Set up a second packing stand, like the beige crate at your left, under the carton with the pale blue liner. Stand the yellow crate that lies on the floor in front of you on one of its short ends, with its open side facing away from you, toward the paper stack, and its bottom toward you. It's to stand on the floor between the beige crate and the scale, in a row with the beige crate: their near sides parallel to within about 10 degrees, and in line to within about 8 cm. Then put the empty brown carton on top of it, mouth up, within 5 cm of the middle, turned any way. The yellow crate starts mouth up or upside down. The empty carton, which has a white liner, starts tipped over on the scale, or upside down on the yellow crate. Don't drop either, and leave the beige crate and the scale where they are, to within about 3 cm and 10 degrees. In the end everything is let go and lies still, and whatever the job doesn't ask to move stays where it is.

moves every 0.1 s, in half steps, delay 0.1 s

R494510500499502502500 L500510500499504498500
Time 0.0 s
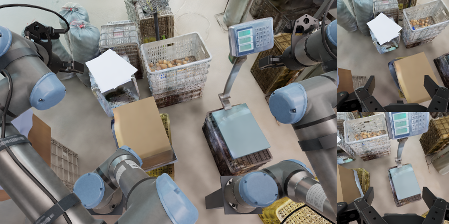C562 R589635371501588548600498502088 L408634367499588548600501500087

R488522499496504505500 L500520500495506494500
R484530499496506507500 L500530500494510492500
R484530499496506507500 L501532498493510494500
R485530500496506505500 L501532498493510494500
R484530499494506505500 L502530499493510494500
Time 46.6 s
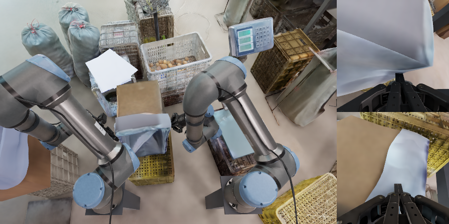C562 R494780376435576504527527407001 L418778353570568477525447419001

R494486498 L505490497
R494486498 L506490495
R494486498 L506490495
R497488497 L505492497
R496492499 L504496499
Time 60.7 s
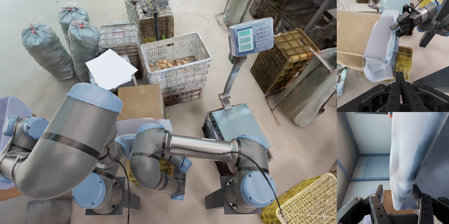C562 R455762359422504562501600495058 L399721336559579515529497404002

R490498505
R494500505
R494498505500502500500
R494498505
R493498504
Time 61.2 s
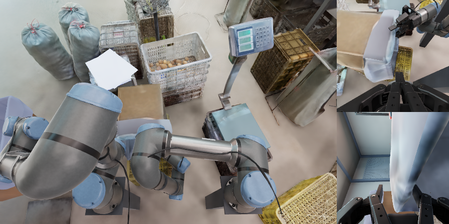C562 R454762360423503564501600496058 L399721336559579515529497404002

R493498502
R493498502
R493496504500502500500
R494496505
R497496503500500500460
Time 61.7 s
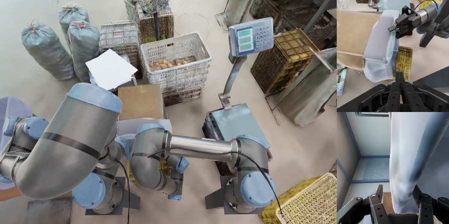C562 R453762361424503565501600496058 L399721336559579515529497404002

R498498499499498502460
R498498499499498502460
R498498499499500502460
R499498502500500500472
R499500502500500500483
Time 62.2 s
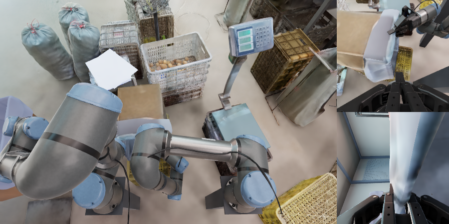C562 R452762361424503565501600496013 L399721336559579515529497404002

R500498500500500500492
R498500499500500500495
R500500500500500500495
R500500500500500500495
hold
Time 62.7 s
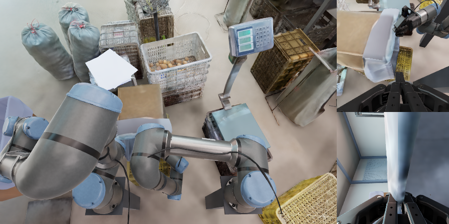C562 R452762361424503565501600496006 L399721336559579515529497404002

hold
hold
hold
R500498500
hold
hold
R498498499
R498496499
R498494499
R500496500
R500496500
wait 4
R510456507499498498495
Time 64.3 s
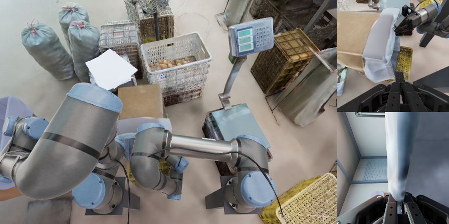C562 R452761361424503565501600496006 L399721336559579515529497404002

R519412514495496494495
R533378524491492487495
R535382529489490480494
R548390535485488473494
R553394534482486468494
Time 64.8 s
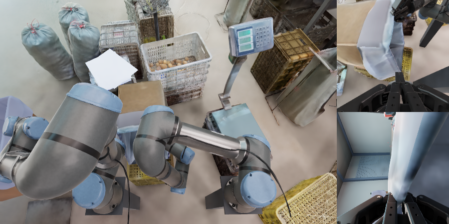C562 R457743364422512561508599492007 L399721336559579515529497404002

R559408534481484465494
R559416532481482465494
R563430529481484465494
R564434525481484465494
R565444521481484465494
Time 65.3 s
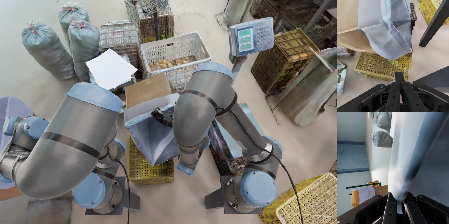C562 R471722372423544546539590479007 L399721336559579515529497404002

R569448520479484465494
R556464514483488472494
R541474510489490480494
R527486506493492488494
R529484506493494488494
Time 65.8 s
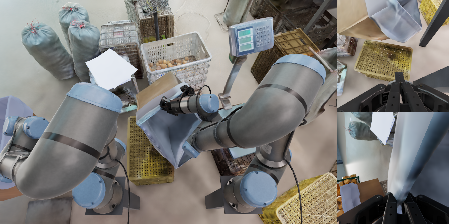C562 R482714375431565532559576473006 L399721336559579515529497404002

R529484508491494487494
R529484506492494485494
R530486505492494485494
R530488503493494488494
R532490505491494487494
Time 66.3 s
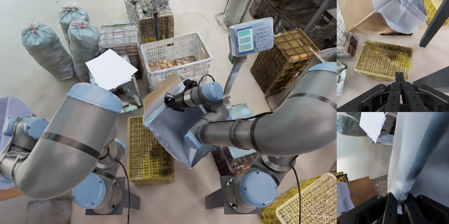C562 R490711376438575523569566471006 L399721336559579515529497404002

R532488505491494487494
R522490504495496490494
R522492502496496493495
R525496501495496490495
R533494501491494487495
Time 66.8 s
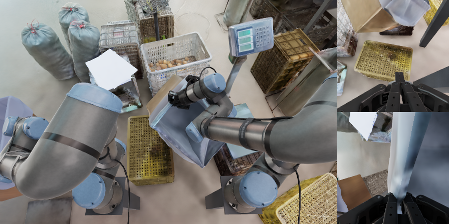C562 R496710376444581516576558471006 L399721336559579515529497404002

R531494501491494487495
R533492501493494490495
R527494501495496490495
R527496501495496490495
R527498500493494490495
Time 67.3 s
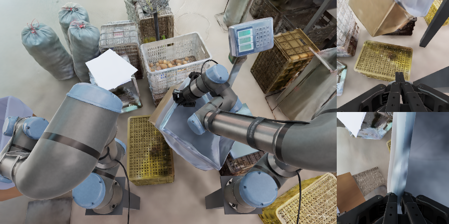C562 R503709376451587509582549471006 L399721336559579515529497404002

R534498499493494490495
R534498499493494490495
R534498499493496490495
R534498499493496490495
R523498500495496494495
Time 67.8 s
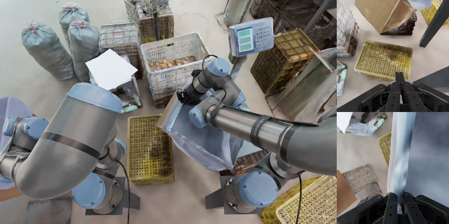C562 R511709375458591501587540471006 L399721336559579515529497404002

R523500500495496494495
R523502498493496494495
R532504497493496490495
R532504497493494490495
R534504497495494490495
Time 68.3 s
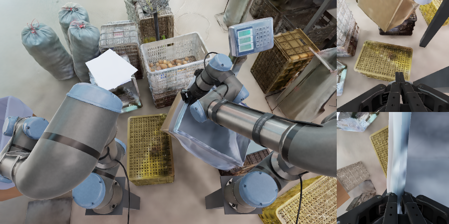C562 R516710374463593496590534472006 L399721336559579515529497404002

R534502497492494491495
R532504497492496491495
R532504497492496491495
R531508494494496492495
R533510495493494494495
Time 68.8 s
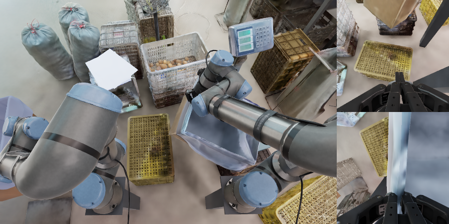C562 R523710373470595489593526474006 L399721336559579515529497404002

R533510495493494494495
R532510497492494493495
R533510495492496491495
R532510497492496491495
R528508496493496494495
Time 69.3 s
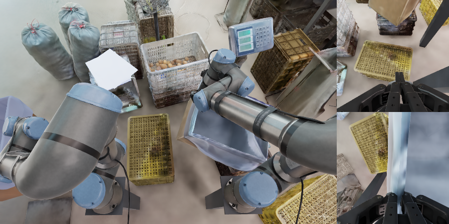C562 R531713371476595482595519477006 L399721336559579515529497404002

R528508498495494494495
R528510496495494494495
R533514495493494494495
R531514494492494493495
R533514495493494494495
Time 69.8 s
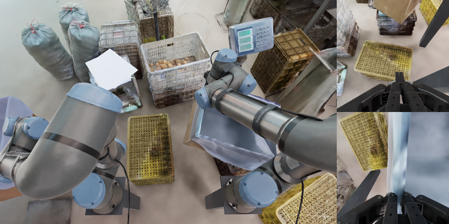C562 R537714370481595477597514480006 L399721336559579515529497404002

R530512496493494494495
R533512495493494496495
R528512496493496496495
R528514496493494496495
R528514498493494494495
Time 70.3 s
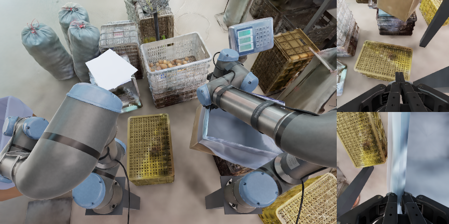C562 R544717369486595471598510484006 L399721336559579515529497404002

R530516496493492494495
R530516496493494494495
R531516494493494496495
R531516494493494496495
R530516496493492496495
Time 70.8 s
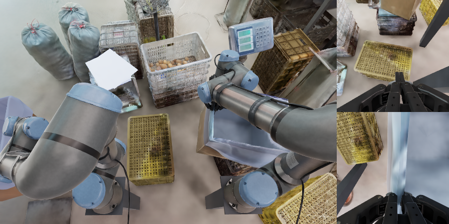C562 R551721367491593465599505489006 L399721336559579515529497404002

R528514498495494496495
R528516498493494496495
R528516498495492496495
R530520496493490496495
R530518498493490496495
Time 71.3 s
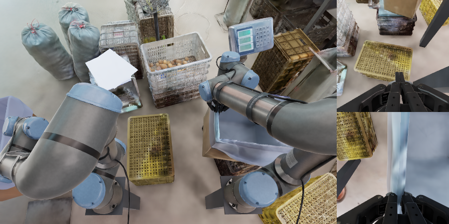C562 R556724366495592460600502493006 L399721336559579515529497404002

R530520496493492496495
R530518496493492496495
R530518496492492498495
R526518495492492498495
R525518499494492498495
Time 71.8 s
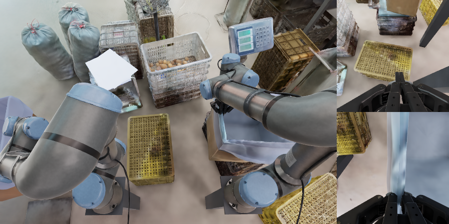C562 R563728365501589455600499501006 L399721336559579515529497404002

R525518499495492496495
R530520498493490496495
R529520500493490496495
R529522500493488496495
R529522500493490496495
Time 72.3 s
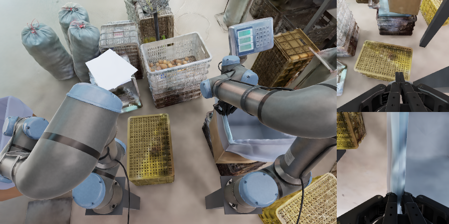C562 R569732365506587451600498508006 L399721336559579515529497404002

R529522500492490498495
R521514500494494498495
R518514501494492498495
R520516502495490496495
R526522503492486498495
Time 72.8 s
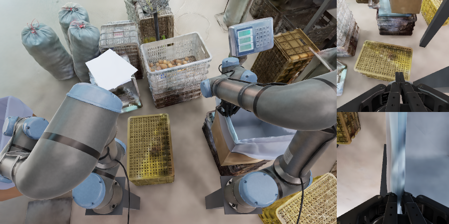C562 R574736365511585448599497515006 L399721336559579515529497404002

R529524502492488498495
R527524501492488498495
R529524502495488496495
R520516502495490496495
R520518504494490498495
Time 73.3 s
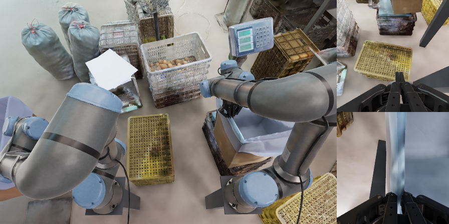C562 R580741365518582445597496525006 L399721336559579515529497404002

R519520506494488498495
R525526507494486498495
R525524507494486498495
R524522505492488498495
R521520506494488498495
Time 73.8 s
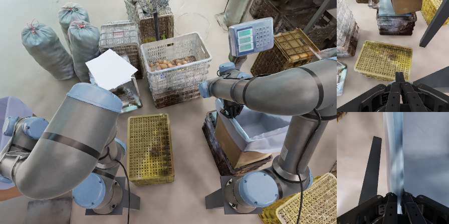C562 R584745367524579444594496534006 L399721336559579515529497404002

R515516504495492496495
R512516503496492499495
R510516503496494499495
R509516505496492499495
R509514505497494497495
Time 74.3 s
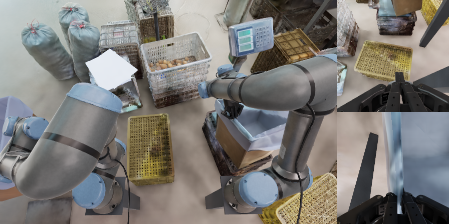C562 R587749367528577443592497540006 L399721336559579515529497404002

R509514505498494499495
R510512503498496499495
R507512504498496499495
R508510502497496497495
R506510502
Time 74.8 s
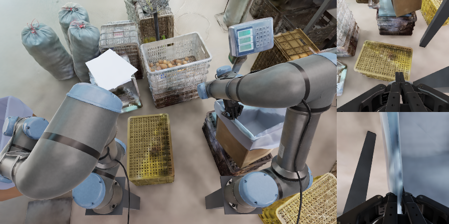C562 R589751368531576443590497544006 L399721336559579515529497404002

R506510502498496499495
R506508502
R506508502498496499495
R506506502
R504508501
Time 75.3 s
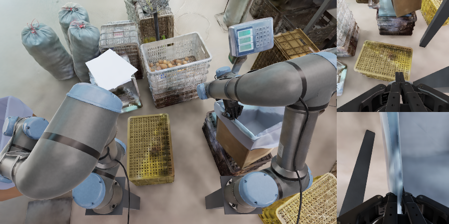C562 R590753369532575443589497546006 L399721336559579515529497404002

R504506501498498499495
R503508503
R505508504498496499495
R500500500500500500495
R500500500
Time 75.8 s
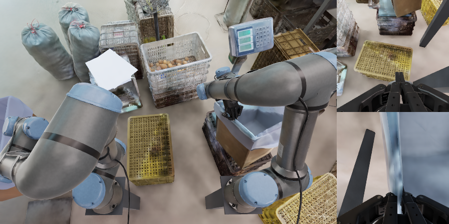C562 R590753368533575442588498547006 L399721336559579515529497404002

R493486494
R495488494
R497494497
hold
hold
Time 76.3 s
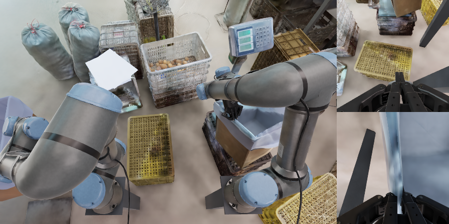C562 R589752368532575443589497546006 L399721336559579515529497404002

R500498500504500501495
R500496500509500505495
R500496500509500505495
R499498502512500508495
R499502502516500509495
R499502502521500512495
R500504500522500511495
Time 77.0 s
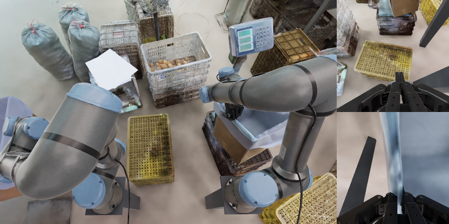C562 R589752368528582450589497546006 L399721336559579515529497404002

R500502500515500506495
R500504500509500505495
R499504502505500504495
R499506502507498504495
R500502500505498504495
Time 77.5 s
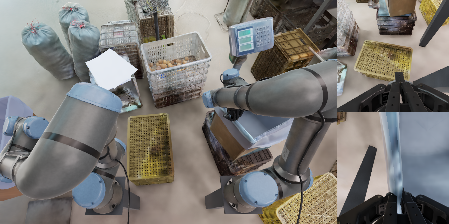C562 R589753368524588459589497546006 L399721336559579515529497404002

R502502501
R500502500
R500506500
R500506500
R500506500
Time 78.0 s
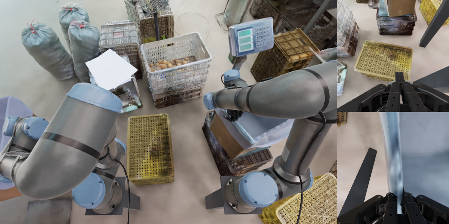C562 R589754368523589460588498547006 L399721336559579515529497404002

R500504500
R500506500
R500506500
R500506500
R500506500
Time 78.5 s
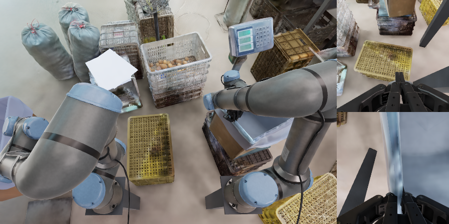C562 R589755368523589460588498547006 L399721336559579515529497404002

R500506500
R500506500
R500506500
R501506498
R501506498
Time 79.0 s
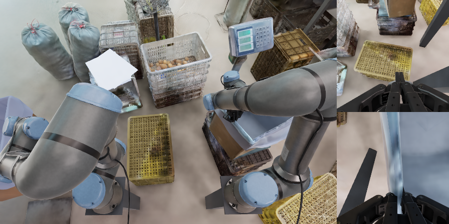C562 R589756368523589460588498547006 L399721336559579515529497404002

R501506498
R500506500
R500506500
R500506500
R500506500
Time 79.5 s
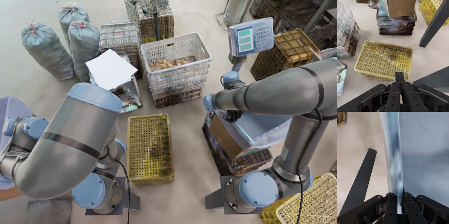C562 R589757368523589460588498547006 L399721336559579515529497404002

R500506500
R500506500
R500506500
R500506500
R500506500
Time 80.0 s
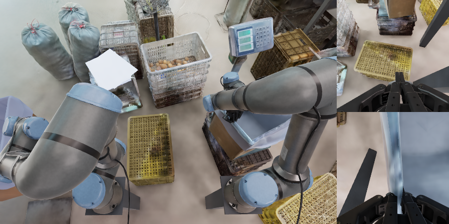C562 R589758368523589460588498547006 L399721336559579515529497404002

R501506498
R501506498
R501506498
R500506500
R500506500
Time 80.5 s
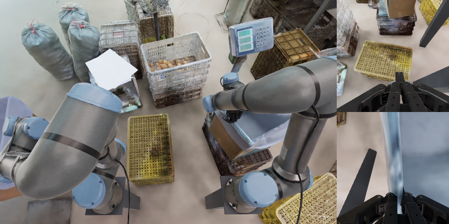C562 R589759368523589460588498547006 L399721336559579515529497404002

R500506500
R500506500
R500506500
R500506500
R500506500
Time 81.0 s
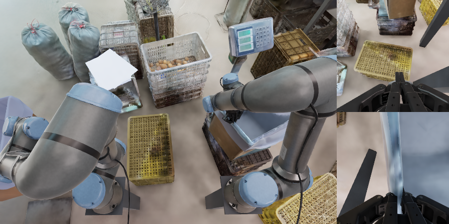C562 R589760368523589460588498547006 L399721336559579515529497404002

R500500500
hold
R500498500
hold
R500498500500500500540
R500498500500500500540
R500498500500500500540
R500500500500500500532
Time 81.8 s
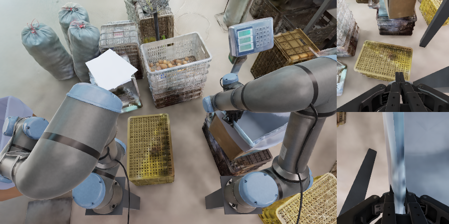C562 R589760368523589460588498547022 L399721336559579515529497404002

R500500500500500500520
R500500500500500500508
hold
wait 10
R499488502
R499476502
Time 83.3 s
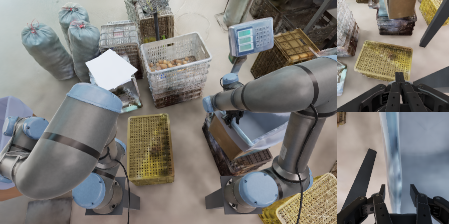C562 R589760368523589460588498547048 L399721336559579515529497404002

R499466504
R499474504
R497474503
R497472503
R496466505
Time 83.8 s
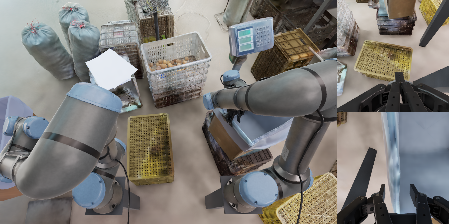C562 R589754368523589460588498547048 L399721336559579515529497404002

R496466507
R496466505
R496466505
R496470505
R493480504 L501512504499502498499
